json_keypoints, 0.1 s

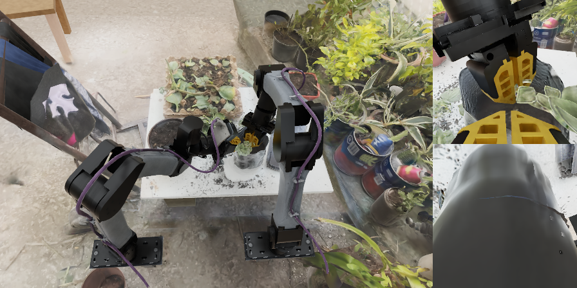R 310 -173 101, -40 24 -88, -60 -80 6, 3. L 300 -120 132, 26 -92 -30, -96 -27 0, 0. Camera -106 -27 850, 49 -3 -87, -5 -100 1
{"right": {"points": [357.8, -201.3, 207.7, 316.6, -163.8, 100.8, 302.5, -182.5, 102.2]}, "left": {"points": [269.0, -9.3, 167.2, 290.4, -122.3, 131.6, 309.6, -116.8, 131.5]}}

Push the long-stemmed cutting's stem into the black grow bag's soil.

{"right": {"points": [359.5, -205.9, 201.0, 315.3, -167.5, 95.6, 302.0, -184.9, 97.1]}, "left": {"points": [268.4, -9.4, 164.0, 289.4, -121.9, 126.6, 308.7, -116.4, 126.3]}}
